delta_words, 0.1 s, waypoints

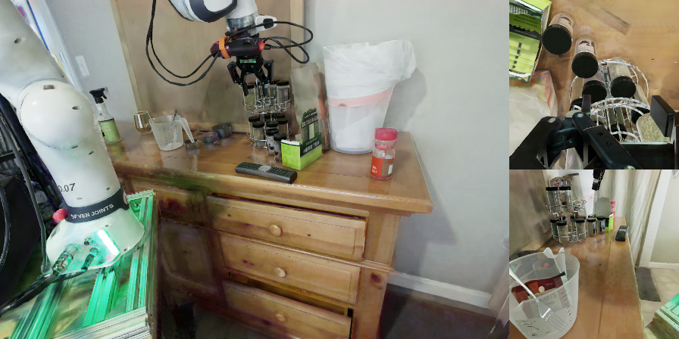R -10 135 809, 8 96 27, -92 -3 38, 60. Camera 360, -4 45 89, 100 10 0

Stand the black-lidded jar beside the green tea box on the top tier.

R right 30 down 30 near 10 tipaway 4 ccw 18 tipright 2 close 1
